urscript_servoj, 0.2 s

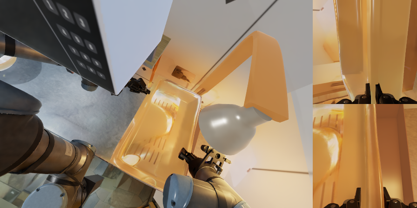R joints 10 -93 110 -106 -55 -81, 364 -696 257, 56 11 -82, 4 -99 -11, 33. L joints -120 -131 -82 7 48 116, 554 -388 271, 23 -91 -34, 4 35 -93, 11. Camera 176 -459 772, 56 -1 -83, 39 -88 27
servoj([0.1794, -1.6184, 1.9181, -1.8544, -0.9636, -1.4083]) # right
rq_move(158) # right
servoj([-2.1016, -2.2908, -1.4369, 0.1212, 0.8369, 2.0173]) # left
rq_move(224) # left

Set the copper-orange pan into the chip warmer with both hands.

servoj([0.1628, -1.5702, 1.8718, -1.8453, -0.9495, -1.4354]) # right
rq_move(254) # right
servoj([-2.1372, -2.3234, -1.3908, 0.1416, 0.8753, 1.9931]) # left
rq_move(254) # left
